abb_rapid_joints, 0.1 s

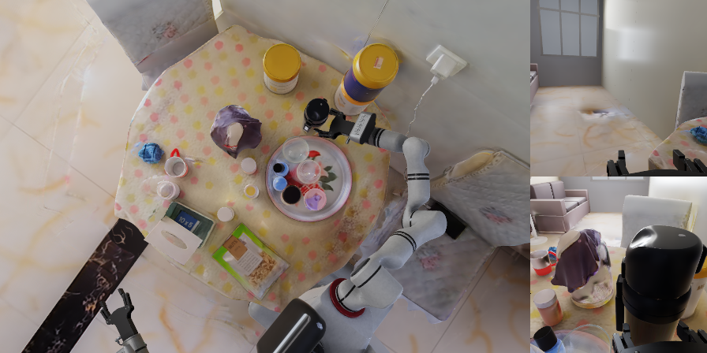R joints -10 78 -56 -59 -77 -69 107, 350 -547 191, 81 19 -55, 23 -97 0, 62. L joints -11 -119 50 85 110 57 -120, 515 320 213, 92 -28 -28, -28 -96 5, 63. Camera 305 -203 1534, 6 -6 -100, -78 -63 -1
T_ROB_R: MoveAbsJ [-10.4,77.9,-56.4,-59.4,-76.9,-69.3,107.2], vmax, fine, tool0;
T_ROB_R: g_MoveTo 62.3;
T_ROB_L: MoveAbsJ [-10.9,-118.5,49.8,85.1,110.4,56.8,-119.6], vmax, fine, tool0;
T_ROB_L: g_MoveTo 62.8;

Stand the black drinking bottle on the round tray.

T_ROB_R: MoveAbsJ [-12.8,75.8,-54.1,-54.1,-72.6,-77.6,99.2], vmax, fine, tool0;
T_ROB_R: g_MoveTo 21.2;
